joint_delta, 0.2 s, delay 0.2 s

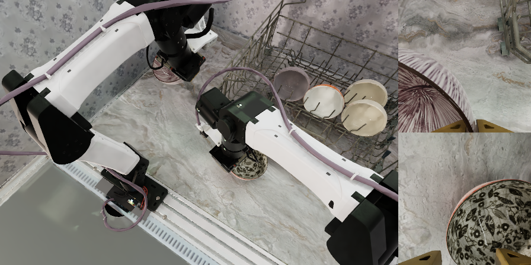R joints 71 122 111 -74 11 -6, 174 90 111, 20 1 -98, 95 -25 19, 36. L joints -10 71 82 -79 -5 3, 249 281 244, 38 4 -92, -14 -99 -10, 5. Camera -127 9 706, 45 28 -85, 54 -84 1

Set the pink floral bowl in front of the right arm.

R508495496456500506501 L526510487547543467495
